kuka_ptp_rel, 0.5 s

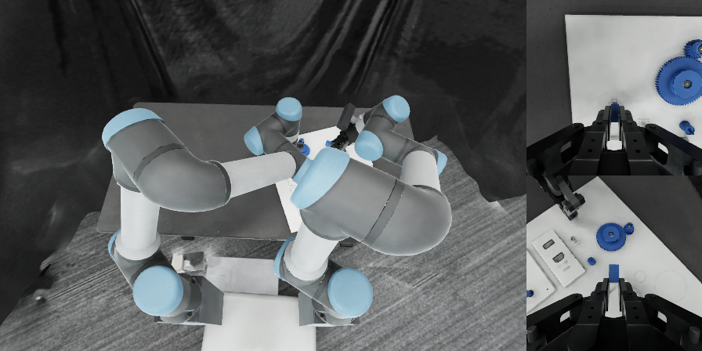R joints -211 -83 120 -124 -64 -98, 511 -277 121, 18 41 -90, 91 -41 0, 11. L joints -228 -64 103 -129 -90 -65, 494 -101 49, 0 0 -100, 28 -96 0, 9. Camera -92 -42 1046, 46 2 -89, 1 -100 -2

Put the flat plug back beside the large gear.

R: GRIP(0.1)
L: PTP_REL {A1 -0.04, A2 0.47, A3 0.16, A4 -0.64, A5 0.00, A6 -0.04}
L: GRIP(0.3)
